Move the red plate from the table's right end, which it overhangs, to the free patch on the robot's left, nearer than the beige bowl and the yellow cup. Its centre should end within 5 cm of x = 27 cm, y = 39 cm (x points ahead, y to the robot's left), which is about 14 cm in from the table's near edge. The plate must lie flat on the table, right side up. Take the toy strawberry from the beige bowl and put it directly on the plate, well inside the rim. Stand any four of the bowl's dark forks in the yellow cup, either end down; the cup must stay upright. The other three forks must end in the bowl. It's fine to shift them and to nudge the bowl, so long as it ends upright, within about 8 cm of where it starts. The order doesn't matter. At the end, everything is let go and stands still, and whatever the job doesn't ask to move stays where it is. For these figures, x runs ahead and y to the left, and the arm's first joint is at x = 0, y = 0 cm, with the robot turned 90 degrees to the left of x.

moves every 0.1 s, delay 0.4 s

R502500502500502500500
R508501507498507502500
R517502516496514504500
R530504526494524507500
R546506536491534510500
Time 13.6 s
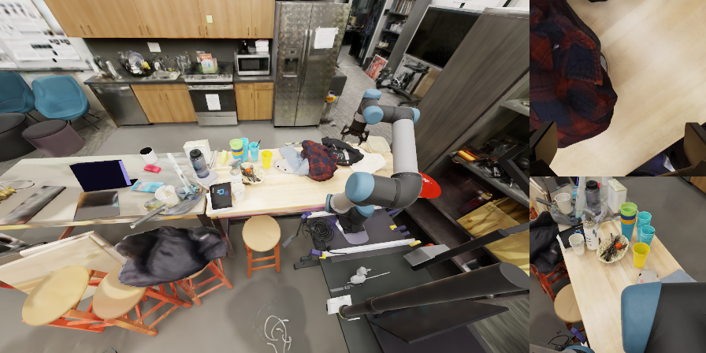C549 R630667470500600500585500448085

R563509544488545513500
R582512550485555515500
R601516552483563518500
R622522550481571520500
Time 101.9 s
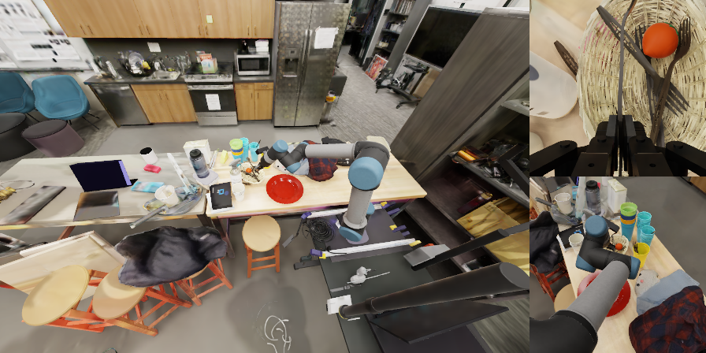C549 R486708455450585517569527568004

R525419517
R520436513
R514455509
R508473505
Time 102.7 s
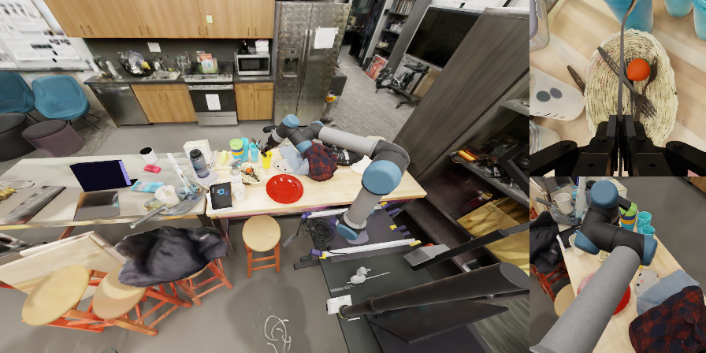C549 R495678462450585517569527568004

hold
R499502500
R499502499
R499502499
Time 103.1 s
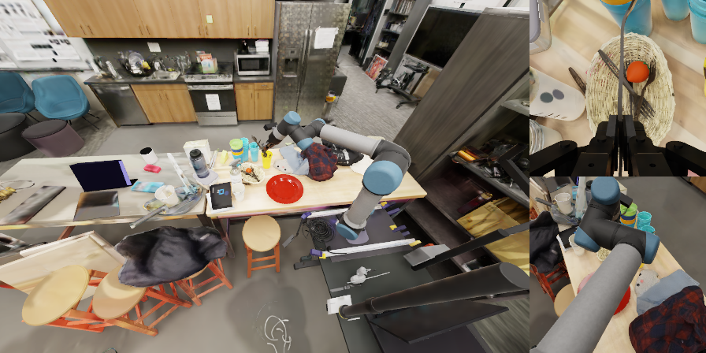C549 R496676462450585517568527568004

R499502500
R500502500
R500503500
R500503500
R500502500
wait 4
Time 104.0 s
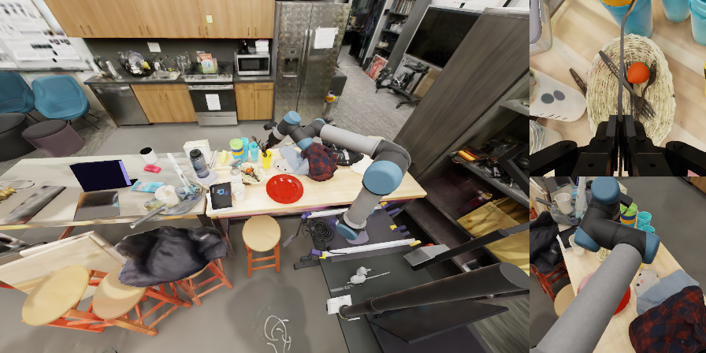C549 R496676462450585517568527568004

R500501500499500500496
R500503501496501500496
R499506502491502499496
R499510503485504498496
R499512505479506497496
R499513506472508496496
R500513508467510496496
R500511509461513495496
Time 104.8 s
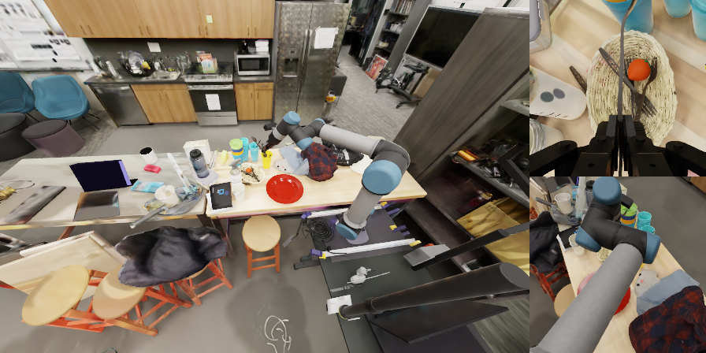C549 R496678462451586513569529566004

R501508510457516495496
R502503512453519495496
R502497514450521495496
R502490517448524495496
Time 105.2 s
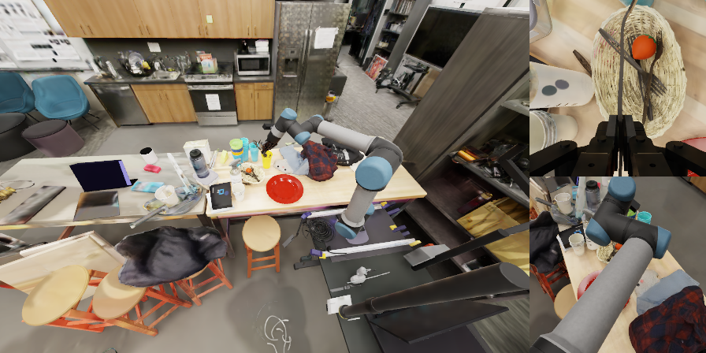C549 R495682463454589496575541553004

R502484522446526494496
R501477527446528494496
R501472533446529494496
R500468538447530495496
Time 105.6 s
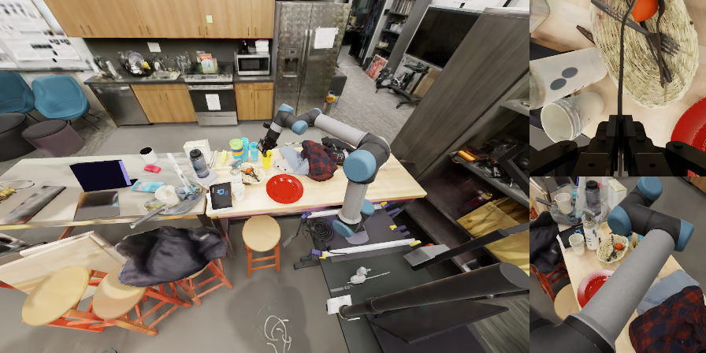C549 R496683466456584468583552521004

R500466544448530495496
R500466548451530495496
R501467551454529495496
R502469552458527495496
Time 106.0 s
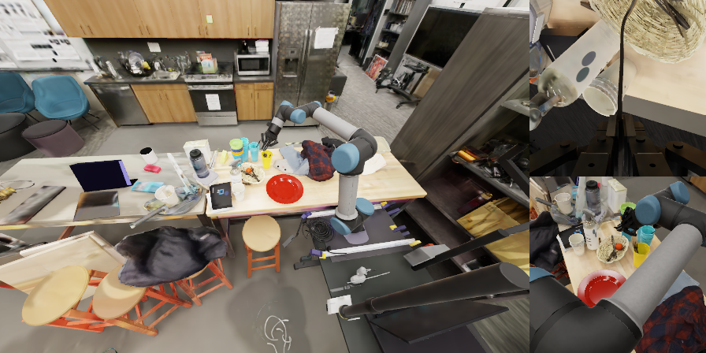C549 R496678472450566444586547479004

R502473550463524496496
R503477546468521497496
R503482539475517498496
R503487530482513498496
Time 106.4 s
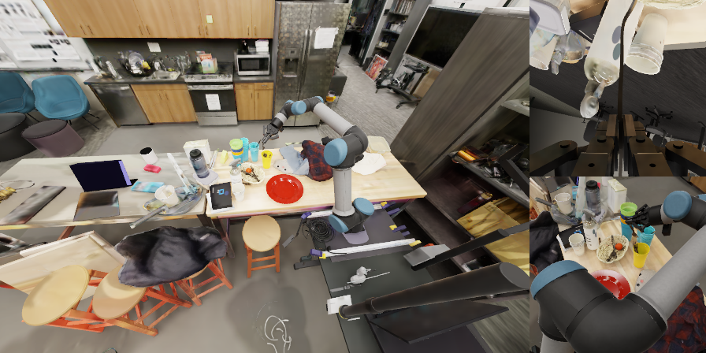C549 R496671483438544435578526443004

R502491520488508499496
R501494512493505499496
R501496507497503500496
R501497504
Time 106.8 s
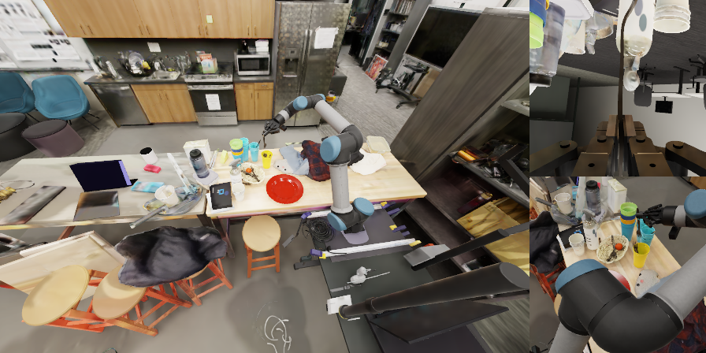C549 R496666493428530437568507427004

R501498503
R501498502
R501498501
R500498501
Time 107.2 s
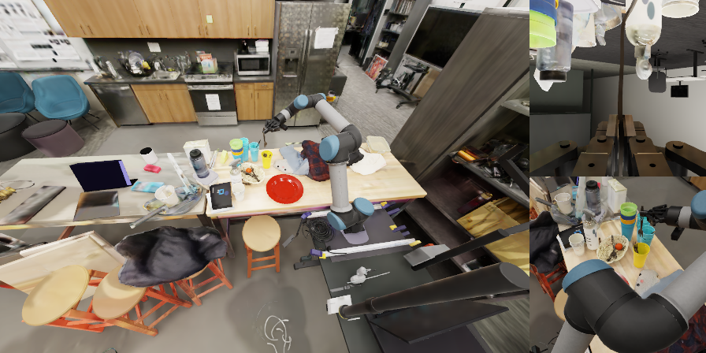C549 R496664495426527438565502424004

hold
hold
hold
hold
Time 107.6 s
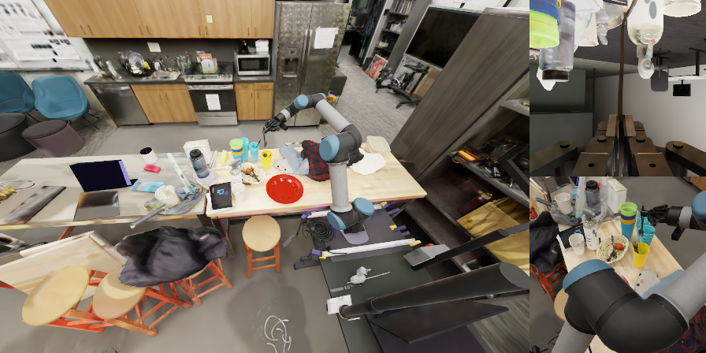C549 R496664496426526439564502423004

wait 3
R500513502
R501545507
R503586511
R506623511
R506608508
R509613502
R509594498
R507570497
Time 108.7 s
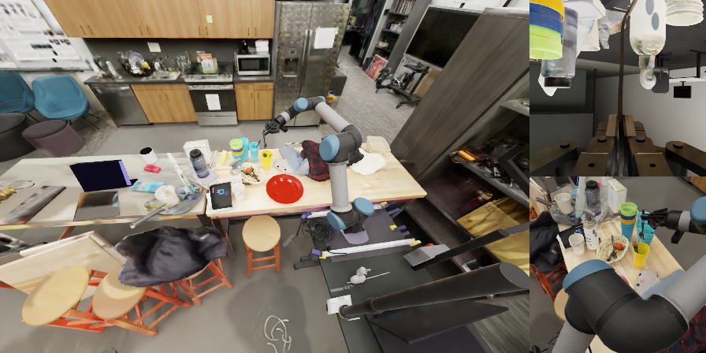C549 R497676498425527439564503423004

R505547497
R503528498
R502517499
R502511499
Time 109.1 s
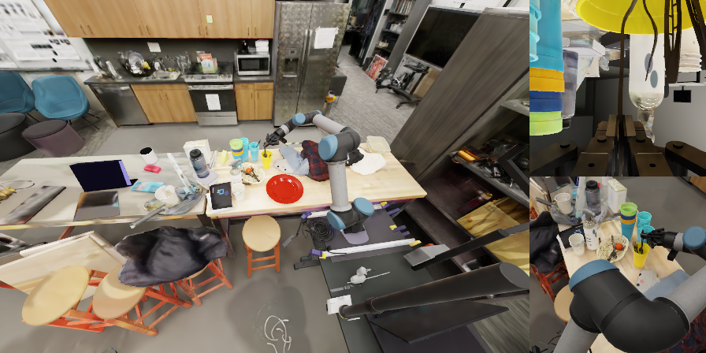C549 R498700499425527439564504423004

R501507500
R501504500
hold
hold
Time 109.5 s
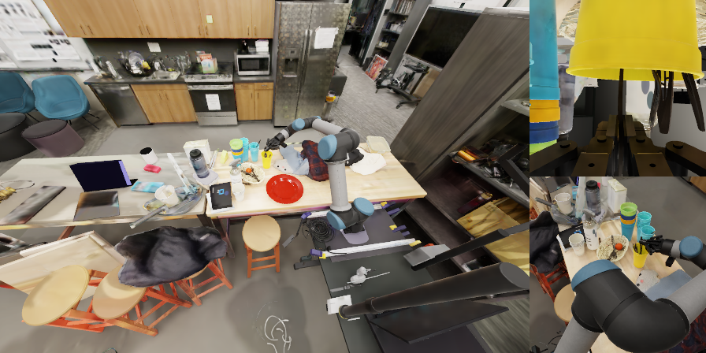C549 R499706498425527439564503423004

hold
R500498500
R500498500
R500498500
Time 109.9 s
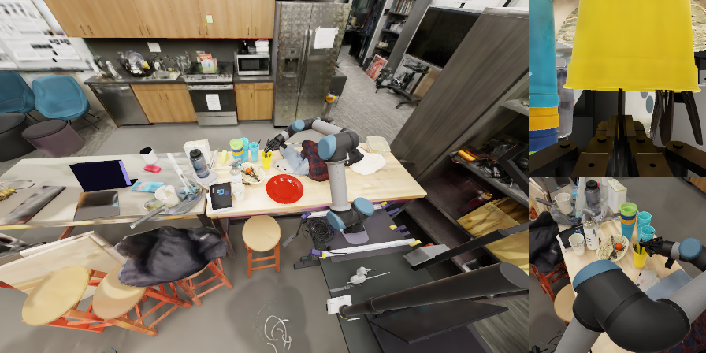C549 R499708498426527439564503423004

R499498500
R499498500
R499498500
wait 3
R500499500500500500526
R500499500500500500526
R500499500500500500526
R500499500500500500526
R500500500500500500517
hold
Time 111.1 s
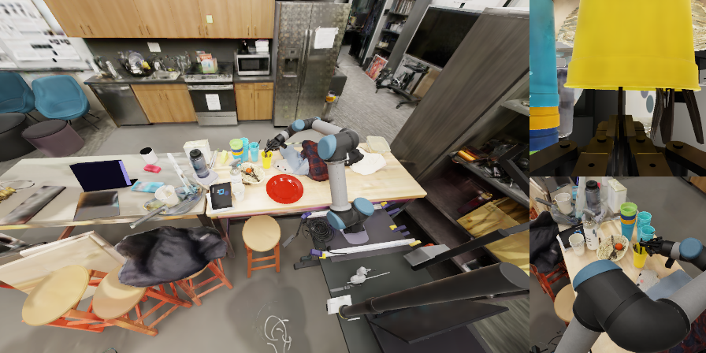C549 R499707498426527439564503423004

hold
hold
hold
hold
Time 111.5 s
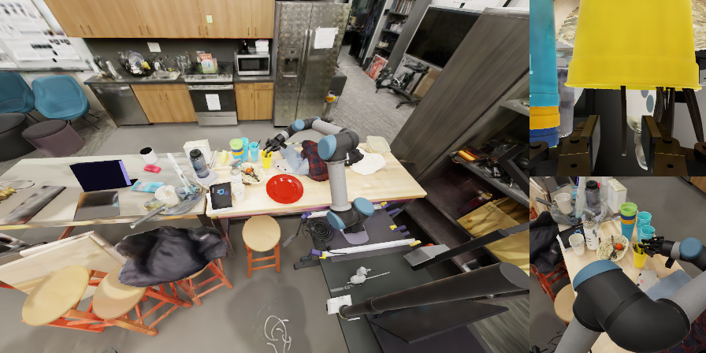C549 R499707498426527439564503423030

hold
hold
hold
R504493503
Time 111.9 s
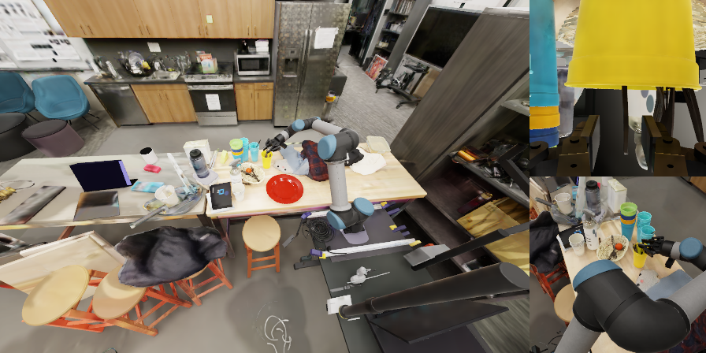C549 R499707498426527439564502423030

R508486506
R511465508
R513447510
R506430503500500500519
R498419496500500500519
R483417482500500500519
R471419471500500500519
R474440473500500500507
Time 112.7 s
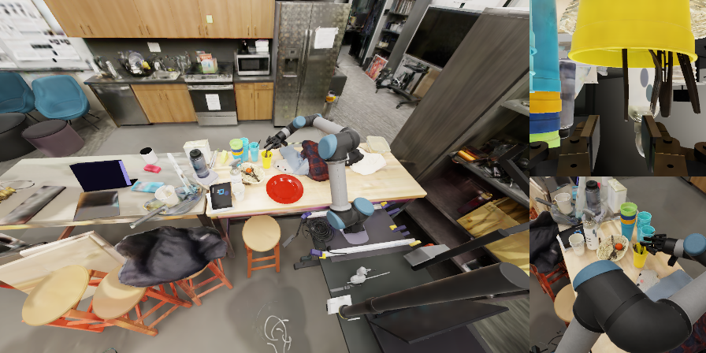C549 R501698500426526439564502423030

R480460479
R488477487
R494488494
R497494497
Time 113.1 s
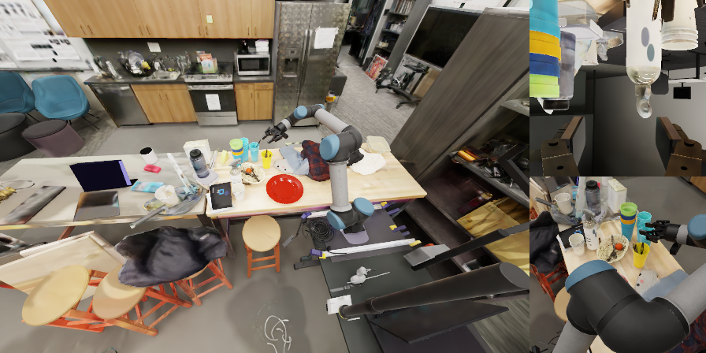C549 R497679496426526439564502423049

R499497499
hold
hold
hold
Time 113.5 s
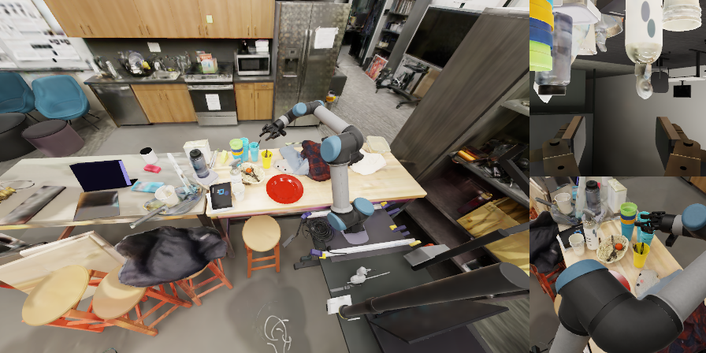C549 R494674493426526439564502423048

hold
hold
R500502500501499500500
R499504498505497502500
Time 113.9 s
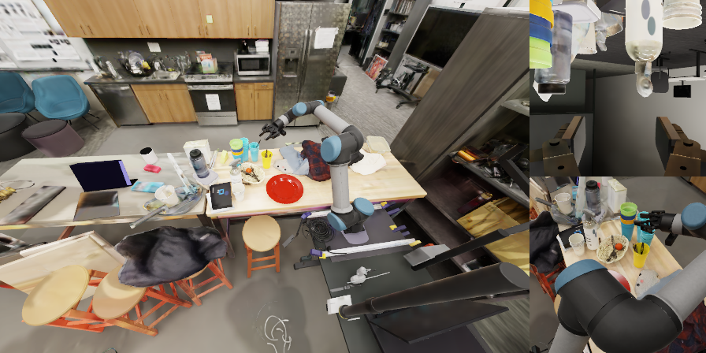C549 R494673492426526439564502423048

R498507494510494504500
R496512490517490507500
R495517486524485511500
R493521483530481514500
R492526480536477517500
R491530479541473519500
R490534479544469521500
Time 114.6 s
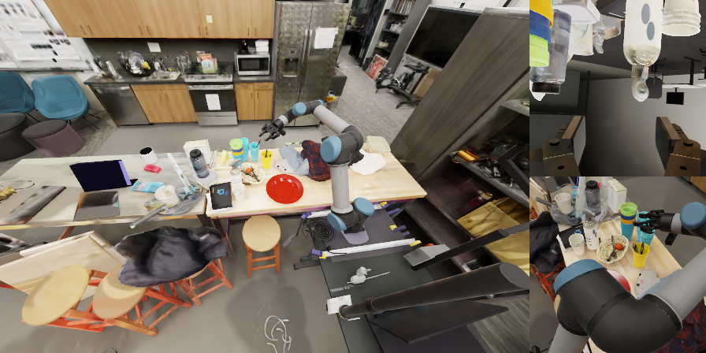C549 R494674491428529437568513428048

R490536480547466523500
R489537481548463525500
R489538483549461525500
R488539486548460525500
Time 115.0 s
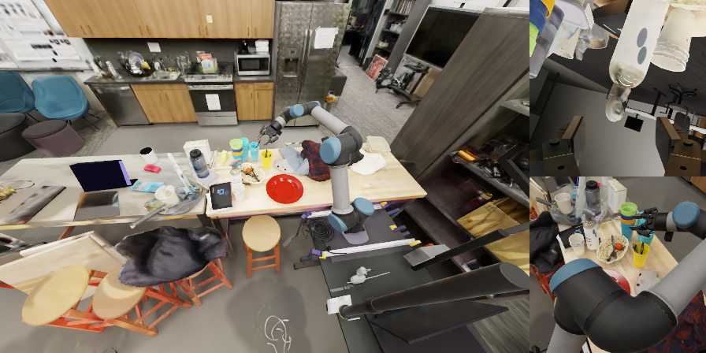C549 R492679486436539434576543451048

R488538488547459525500
R488536491545459524500
R487533493543459522500
R488530495540461520500
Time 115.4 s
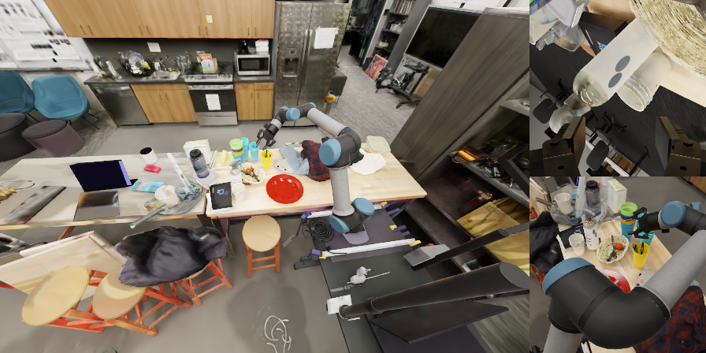C549 R489687481446554435572570498048

R488527497537463518500
R489524499532467516500
R490520500527471513500
R492517500522477510500
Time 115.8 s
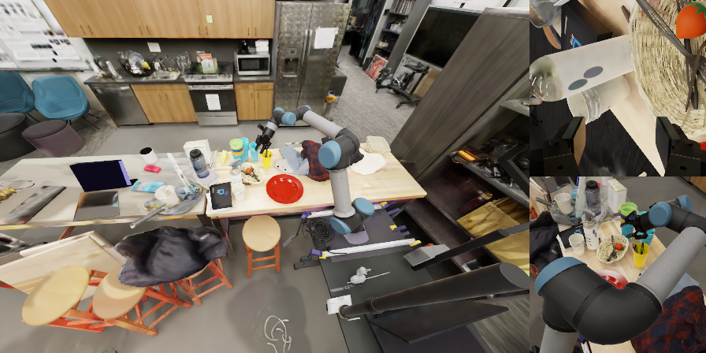C549 R486695479455567441549574547048

R494513500516483507500
R496510500510489504500
R498507500505494502500
R499505500502497501500
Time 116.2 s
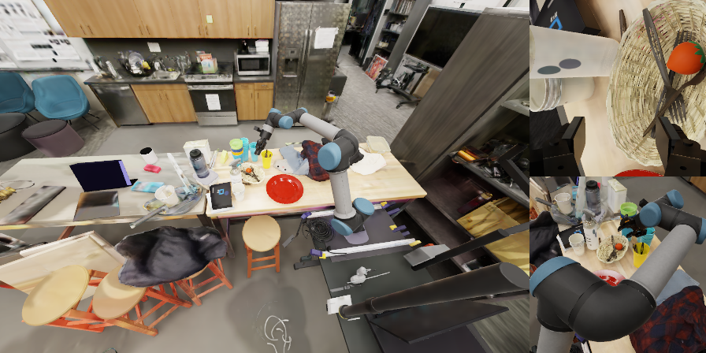C549 R484699479460576449523562575048

R499504500
R499504500
R499504500
R500504500
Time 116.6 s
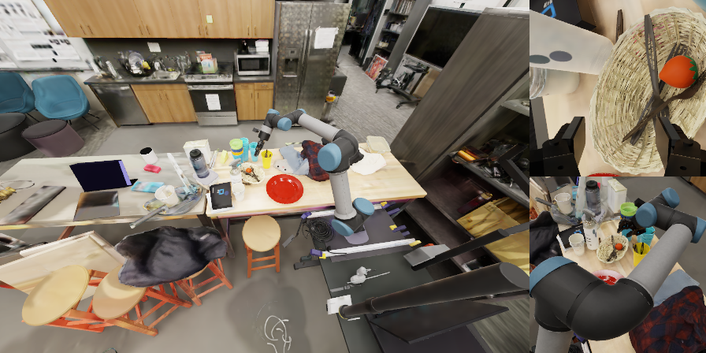C549 R483701479461579452513557581048

R500503500
R500503500
hold
hold
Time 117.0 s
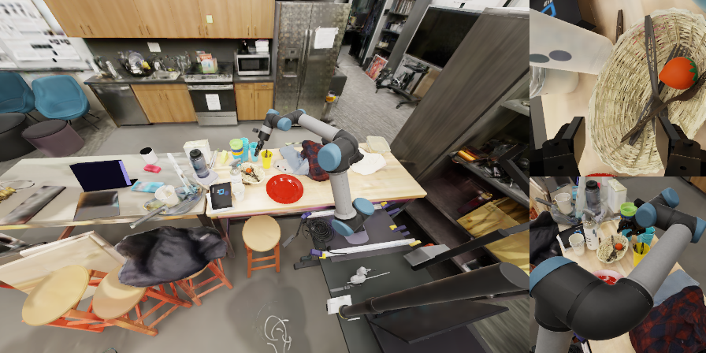C549 R483701479462579452513556582048

hold
hold
hold
R500501500502498501500
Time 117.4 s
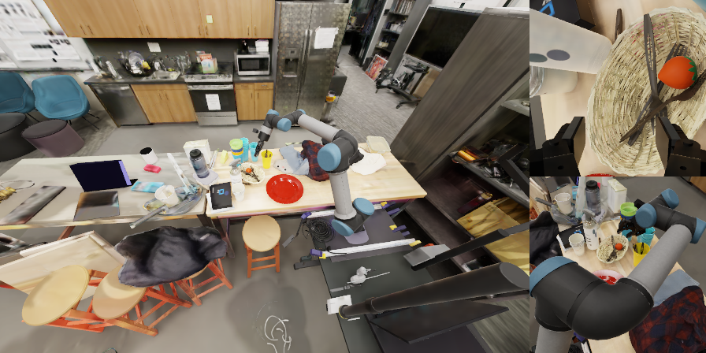C549 R483702479462579451513557581048

R498506500507493503500
R495514501513486506500
R491523502521477509500
R487531503528468511500
R484536504534461513500
R482540505537456513500
R481539506539454513500
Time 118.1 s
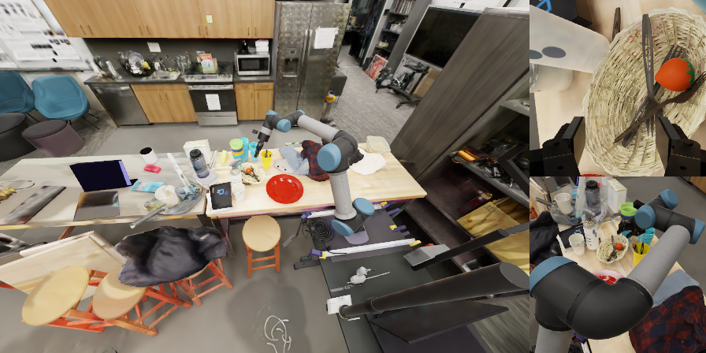C549 R482704479463581454505551586048

R481537506538455511500
R482532506535458510500
R485526505530464507500
R488519503523473505500
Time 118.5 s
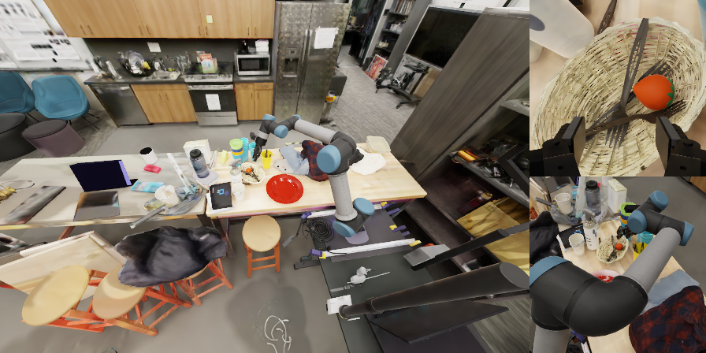C549 R478713480466588466471524593048

R492512502515482503500
R496507501509490502500
R498504501504495501500
R499502500502497500500
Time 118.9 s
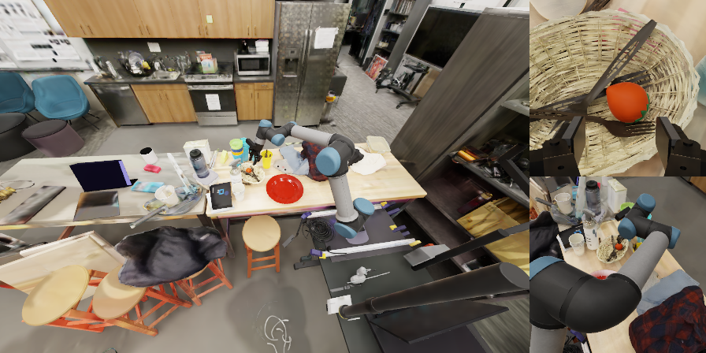C549 R474721481468593481441496581048

hold
hold
hold
hold
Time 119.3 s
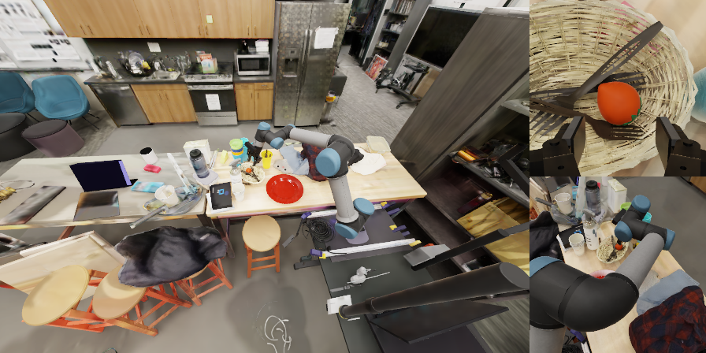C549 R473722482468593485435490575048

hold
hold
hold
hold
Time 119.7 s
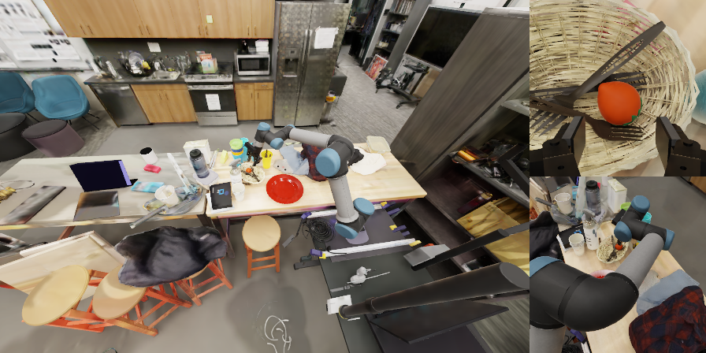C549 R473723482468594485434489574048

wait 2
R498506499
R496511498
R495516498
R494520497
R493521496
R494521496
R494520496
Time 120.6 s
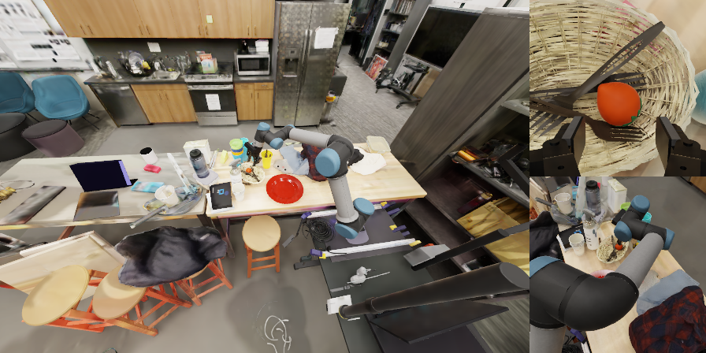C549 R472724481468594485434490574048

R495519497
R496515497
R496514498
R497513498
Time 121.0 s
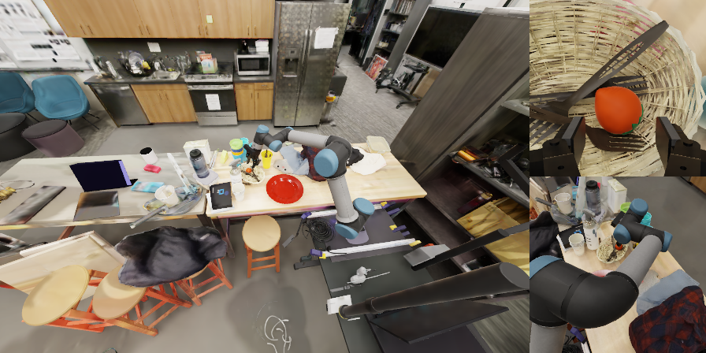C549 R471728481468594485434490574048

R497512498
R497512498
R497511498
R497511498
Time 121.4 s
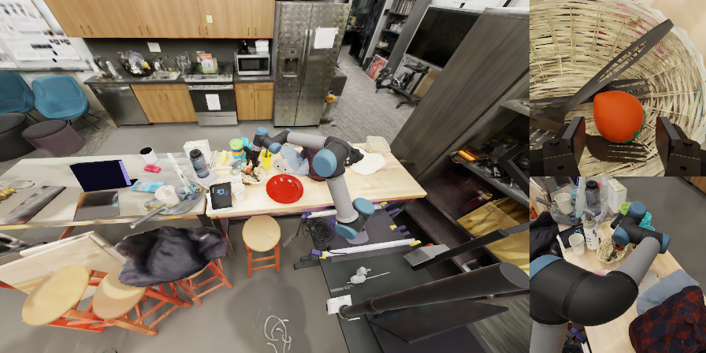C549 R470731480468594485434490574048

R497510498
R498510498
R498509498
R499508499
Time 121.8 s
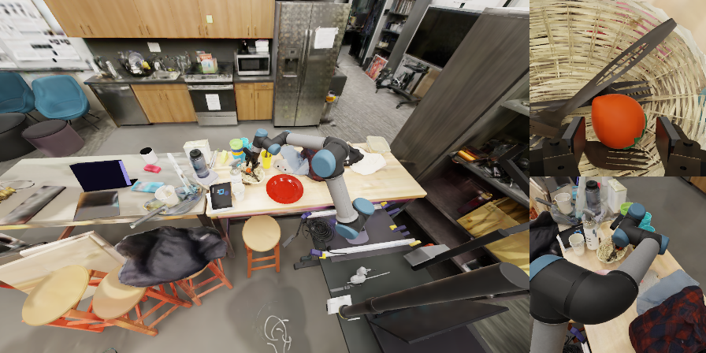C549 R469734480468594485434490574048

R499507499
R499507499
R499507499
R499507499
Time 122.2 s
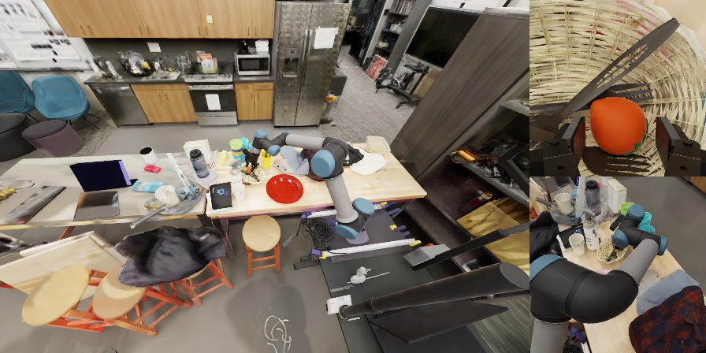C549 R468735480468594485434490574048

R499506499
R499506499
R499506498
R499507498
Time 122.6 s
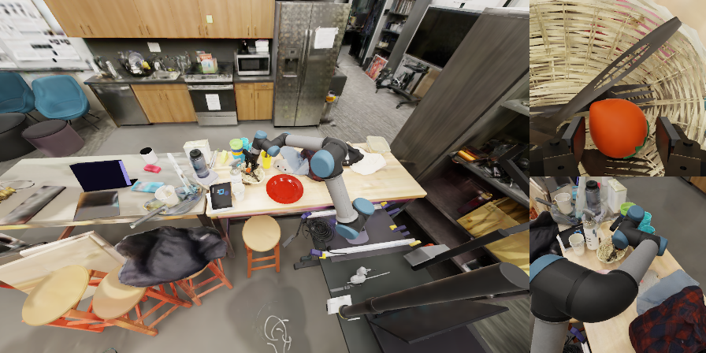C549 R468737479468594485434490574048

R499507498
R499506499
R499506499
R499505499
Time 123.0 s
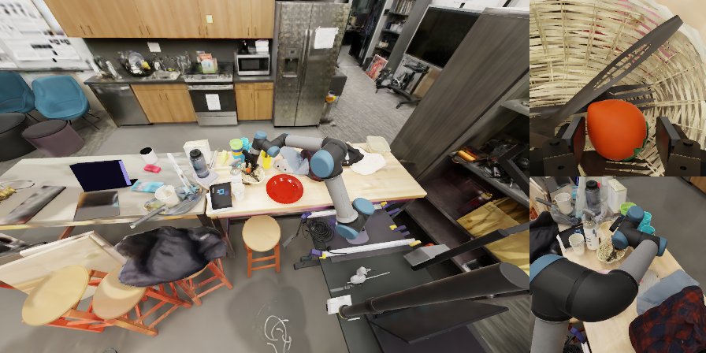C549 R468737479468594485434490574048

R500504499
R500503499
R500503500
R500502500
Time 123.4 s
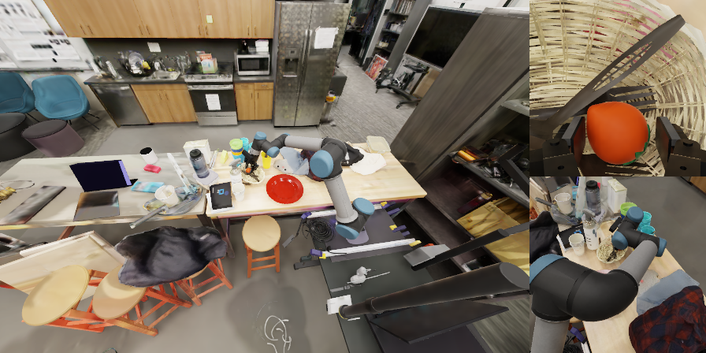C549 R467738479468594485434490574048

hold
hold
hold
hold
hold
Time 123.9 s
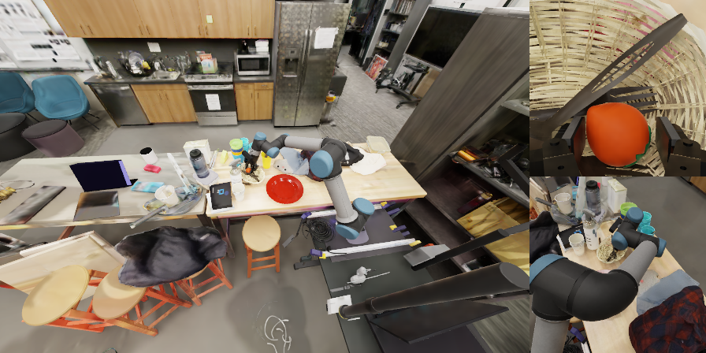C549 R467739479468594485434490574048

R500500500500500501460
R500500500500500501460
R500500500500500500460
hold
R501499500500500500461
R501499500500500500463
